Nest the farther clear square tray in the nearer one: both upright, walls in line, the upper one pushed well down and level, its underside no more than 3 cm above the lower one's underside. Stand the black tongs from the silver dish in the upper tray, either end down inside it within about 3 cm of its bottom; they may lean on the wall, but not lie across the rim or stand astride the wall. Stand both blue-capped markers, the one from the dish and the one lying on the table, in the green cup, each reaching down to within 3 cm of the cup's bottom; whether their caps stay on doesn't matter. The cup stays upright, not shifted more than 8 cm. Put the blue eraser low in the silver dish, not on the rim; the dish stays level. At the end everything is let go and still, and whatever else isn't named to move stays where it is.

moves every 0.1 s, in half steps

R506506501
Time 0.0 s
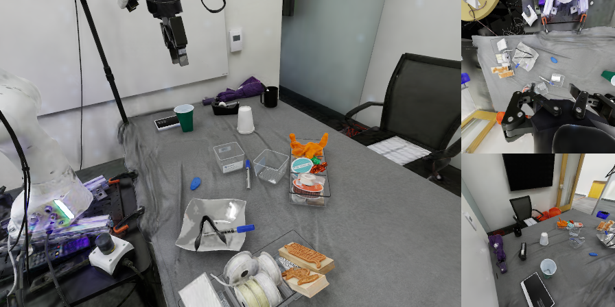C535 R465545414510599487460515590084e347473377

R511512504
R536542513
R562574523500498500500
R592610533500490502500
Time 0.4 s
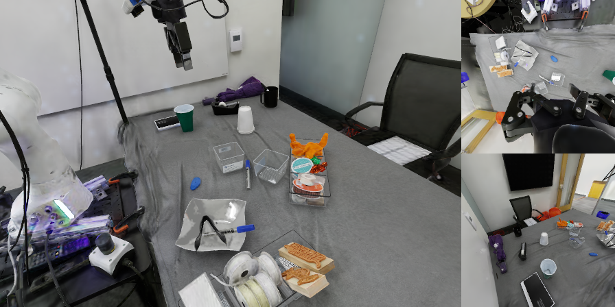C535 R469550416510599488459515590084e351472379

R609634538501484504500
R619646539501474506493
R623648540501466508493
R624644542501462508481
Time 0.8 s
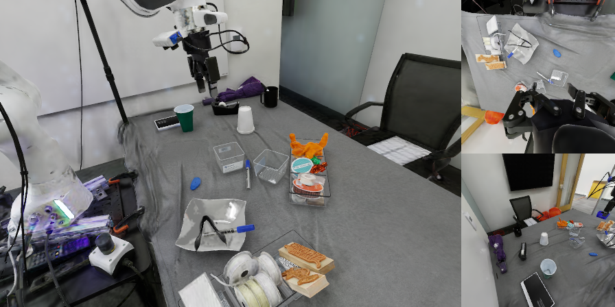C535 R481568420510599489451514586077e366471385

R626640548501460508487
R627638552503460506475
R627640554505460505485
R625644552505460505473
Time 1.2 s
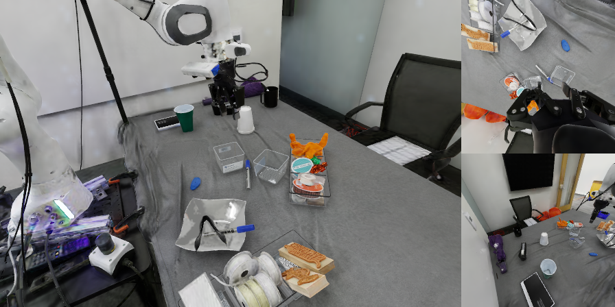C535 R497591426508599491433512573051e390475394

R625646550505460505481
R618646545505466505489
R611646540505474503500
R592628531504482501500
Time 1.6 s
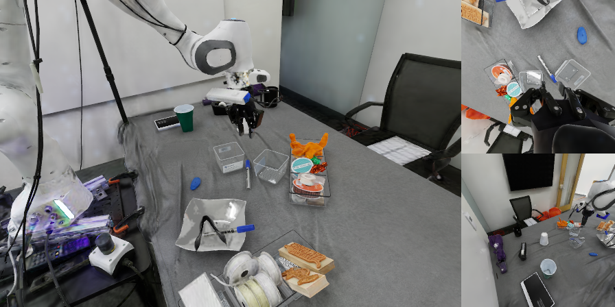C535 R509612431507600493422510562036e408485402

R575610527504488499500
R556578522504494499500
R543550518504496499500
R533524515506498499500
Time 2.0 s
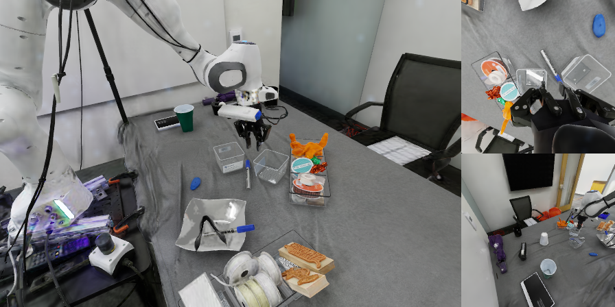C535 R514625432506600492420509559036e417493405

R528508514506498497500
R524500513506498497500
R520500511506498497500
R520502511506498497500
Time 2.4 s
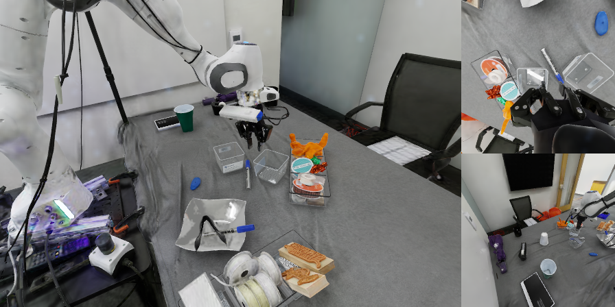C535 R515625433506600493420509559036e418494405

R518502510
R515502508
R511504504
R507504503
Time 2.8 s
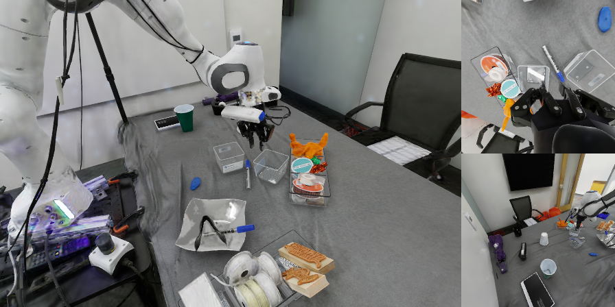C535 R517625433507600495420509559036e419495405

R503504504
R500502502
hold
hold
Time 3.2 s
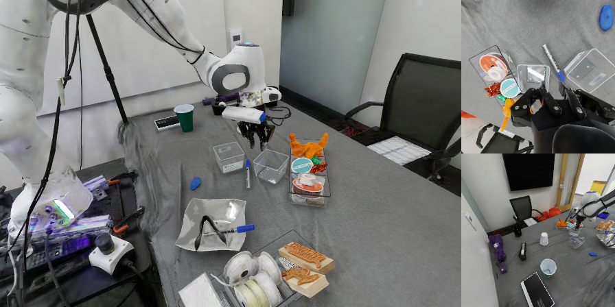C535 R517626434507600495420509559036e420495405

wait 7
R502502500
R504508499
R510522502498502500500
R517534504498504500500
R519546503
R519552503500506500500
R516550502
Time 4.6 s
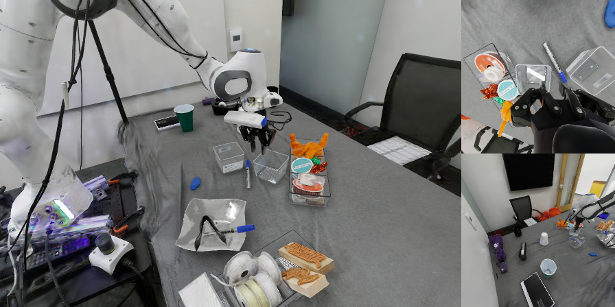C535 R518631434507600495420508559036e422499406

R514544500
R510532499
R508522499
R504512499
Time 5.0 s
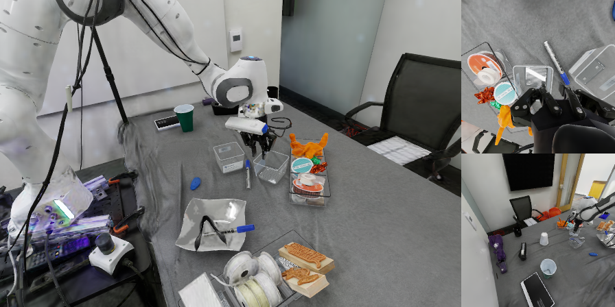C535 R519636434507600495420508559036e424501407

R502506500
R502504500
R502504500
R502504500
R502504500
R502504500498504500464
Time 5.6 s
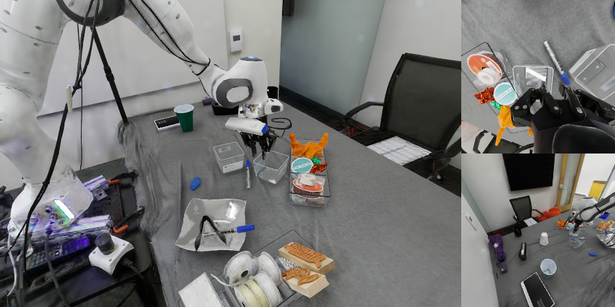C535 R519636434507600495420508560036e425501407

R502504500498504500464
R502504500498502500467
R502502500498500500476
R502500500498500500486
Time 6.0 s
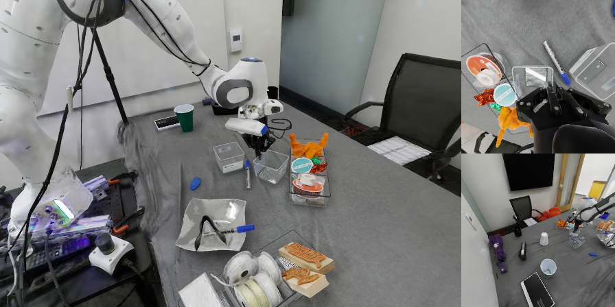C535 R519637434507600495421508561004e425502407

R502498500498500500495
hold
hold
hold
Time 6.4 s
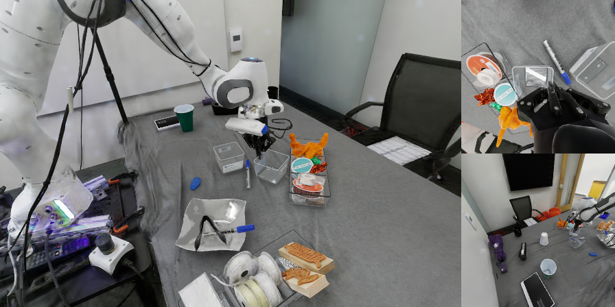C535 R520637434507600495421508561002e425502407

hold
hold
R497498496
R497498496
R495484497
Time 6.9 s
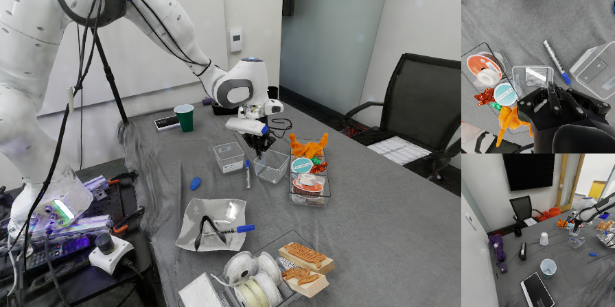C535 R520637434507600495421508561002e425502407

R493468497
R486428498500490500498
R476390500500484500498
R460360502500460500498
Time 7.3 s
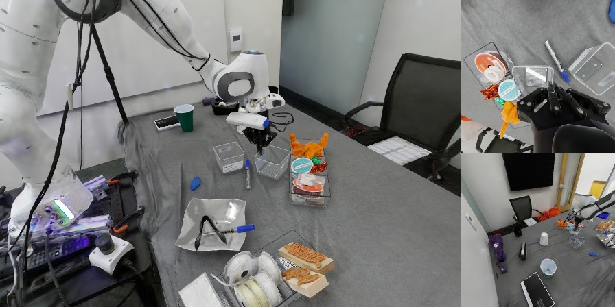C535 R520629435507600494420509559003e422499406

R442346503502440502498
R418360504503428504498
R401380500503424504498
R381418501502422502498
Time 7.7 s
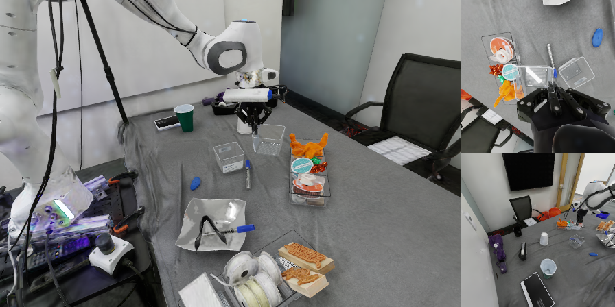C535 R514610437508600497405508531003e412488402

R367450503500422502498
R351484506500418500498
R346506509502416498498
R352526510503424495498
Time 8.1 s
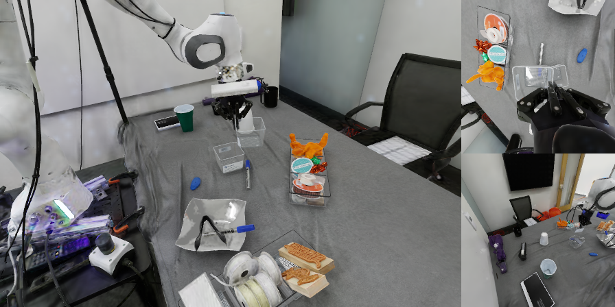C535 R496607440506600499400506494003e401481399

R356538507503432495498
R387544503505452495498
R419544498505468493498
R450532493505482493498
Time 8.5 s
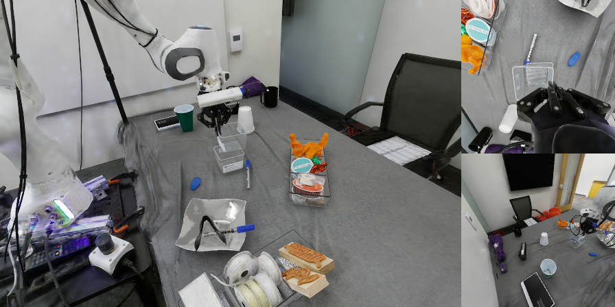C535 R482614442506600500404505473003e396478398

R473524492505488493498
R483510494505490495498
R489504496503492495498
R491502495503492495498
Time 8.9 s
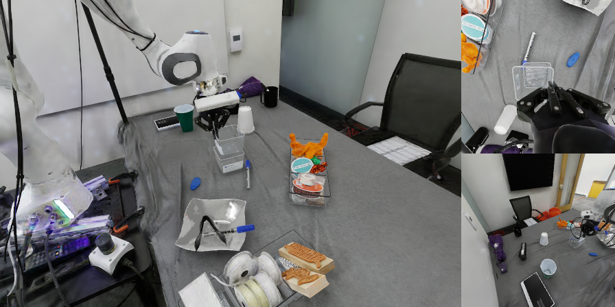C535 R480616442506600501404506471002e396478398

R492500497503492495498
R492500497503492495498
R492500497503492495498
R491500495503494495498
R493498495
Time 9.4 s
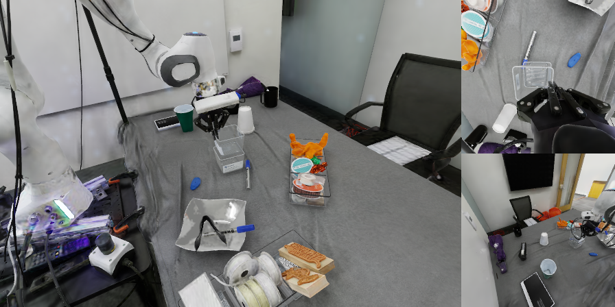C535 R479617442507600502405507469002e396478398

R495496495
R498494498
R498494500
hold
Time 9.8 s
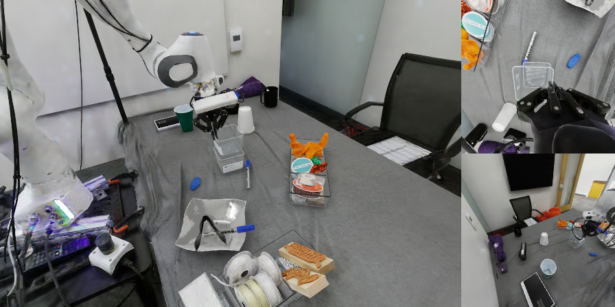C535 R479616441508600502406509468002e394477397

hold
hold
hold
hold
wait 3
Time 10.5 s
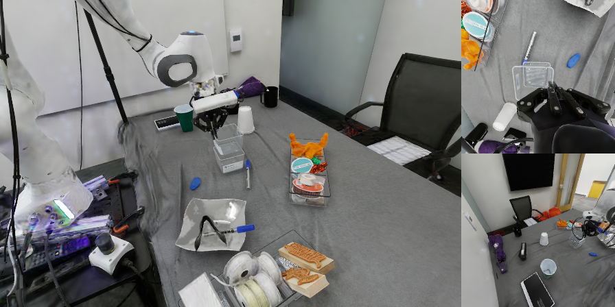C535 R479616441508600503406509468002e394477397

hold
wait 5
R502508502
R502514502
R502516502
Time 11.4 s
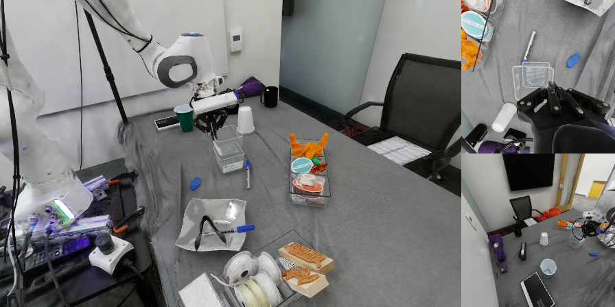C535 R478617441507600502405508468002e395477397

R504518501
R507520503
R508518503
R508520503
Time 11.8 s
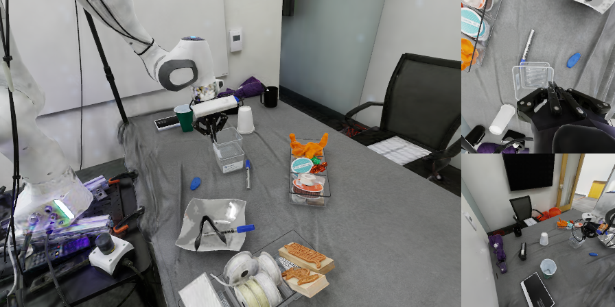C535 R478620441507600503405507468002e397478398

R510520502
R512518500
R512518500
R514520500
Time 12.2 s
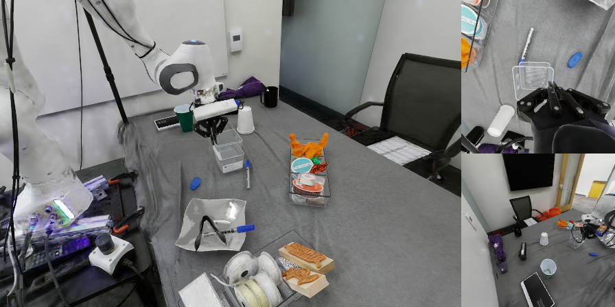C535 R478622441506600503405507469002e398479398

R514518500
R516520500
R516520500
R516520500
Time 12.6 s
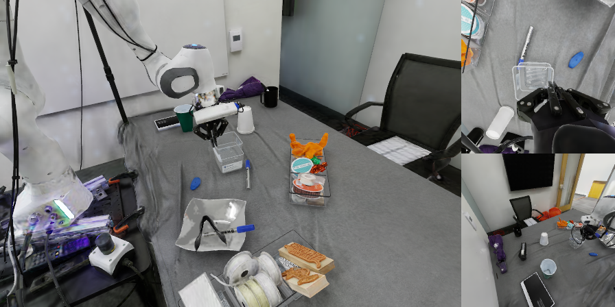C535 R478625441506600504405507469002e400480399

R516520500
R518520499
R518520499
R518520499
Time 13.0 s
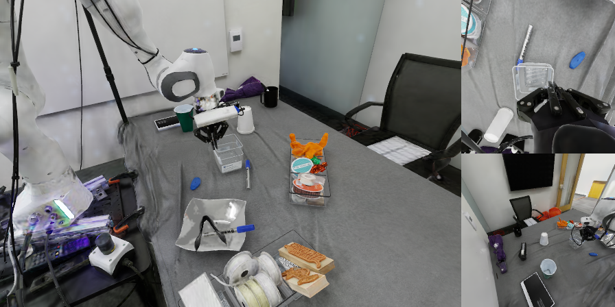C535 R478627441506600504405507469002e402481399

R518520501
R516520502
R516520502
R516520502
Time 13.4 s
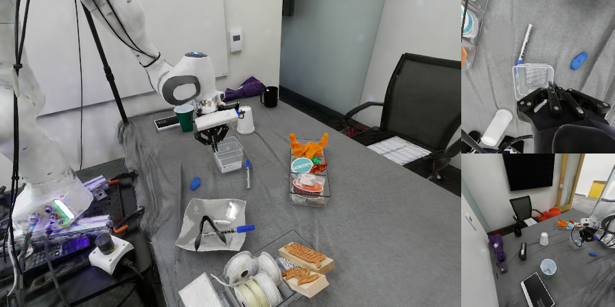C535 R478630441506600504405507468002e404482400

R517518504
R517520504
R516524502
R500500500500500500498
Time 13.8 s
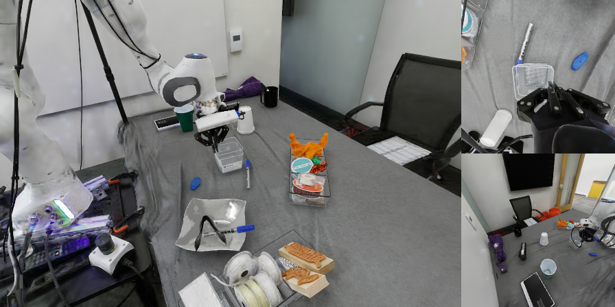C535 R478631441506600504406507468002e405483400

hold
hold
hold
R500500500500500500524
R500500500500500500524
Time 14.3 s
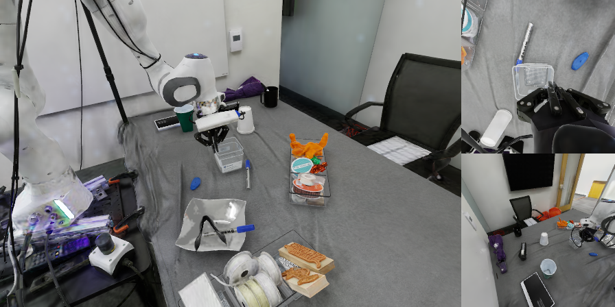C535 R478631441506600504406507468005e405483400

R500500500500500500523
R500500500500500500519
R500500498500500500510
hold
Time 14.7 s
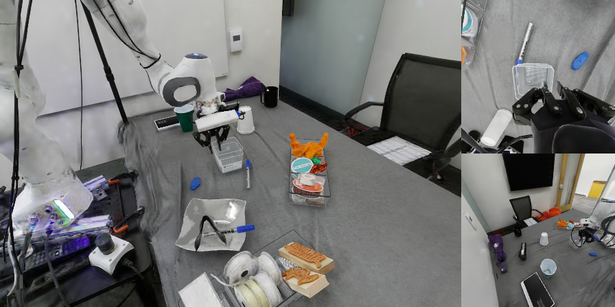C535 R478631441506600505405507468026e405483400

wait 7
R500486498
R499472496
R503446477498504500500
R504422457498508502500
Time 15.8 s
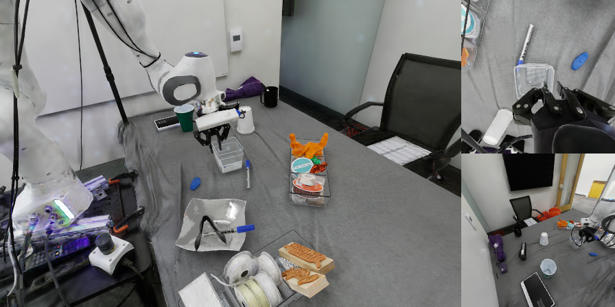C535 R478630441507600505405508469026e404482399

R515418421497518505500
R525424393497528507500
R548452386497532508506
R567480391499536508506
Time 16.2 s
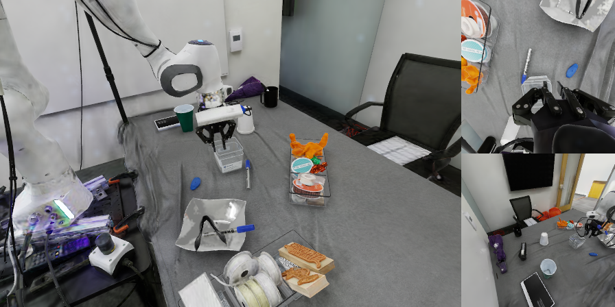C535 R484620425505600502402506482030e399479394

R593516430499536510510
R613544469499538510505
R615582509499538510507
R609612537498536510500
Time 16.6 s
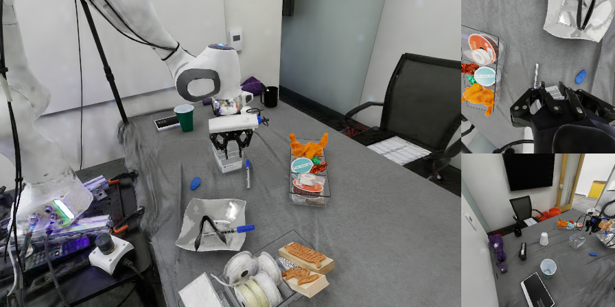C535 R497624418503600501400503498039e408484393

R584626538498526510500
R564624533497518508500
R546598522497512505500
R538568513496508501500
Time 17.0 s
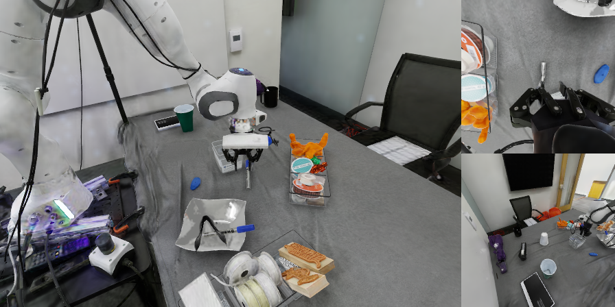C535 R503641422498600501400498506040e422495396

R531534507495506497500
R529512506495504495500
R525500504497504494500
R523496505497504494500
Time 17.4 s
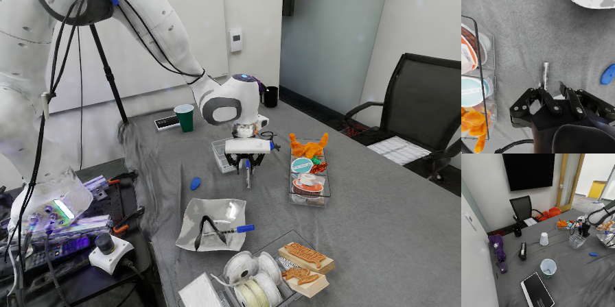C535 R504644422498600501400498507040e425499397

R521498503495504497500
R519498503495504497500
R514500502
R508502503
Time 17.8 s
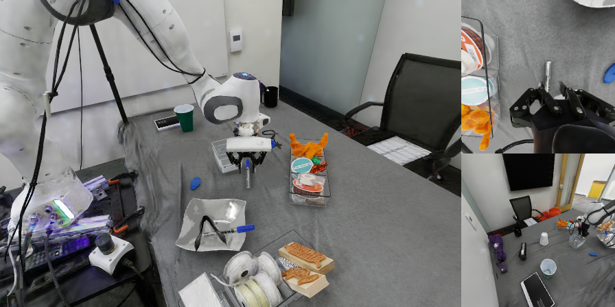C535 R506644423499600500400499508040e425499398

R504504499
R502502498
R501502496
hold
